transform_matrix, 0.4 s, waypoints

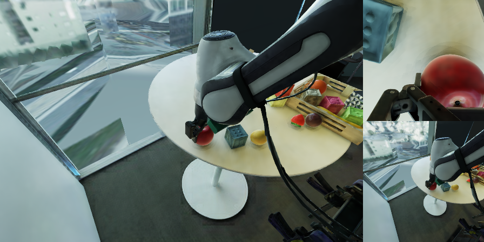R 603 157 28, 1 0 -100, 0 100 0, 73. Camera 312 441 511, 59 -39 -71, -56 -83 -1
matrix: -1.000 -0.002 0.007 0.603 -0.002 1.000 -0.001 0.157 -0.007 -0.001 -1.000 0.028; gripper: 0.073

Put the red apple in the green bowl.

matrix: -1.000 -0.005 -0.002 0.612 -0.005 1.000 -0.002 0.131 0.002 -0.002 -1.000 0.111; gripper: 0.033
